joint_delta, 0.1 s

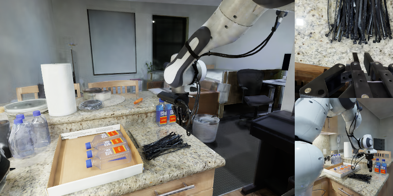R joints -3 23 -2 -110 -5 133 87, 622 -65 103, 0 -9 -100, 100 7 -1, 15. Camera 10 431 438, 87 -43 -25, -44 -90 -1

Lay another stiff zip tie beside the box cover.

R502517499498499519507501
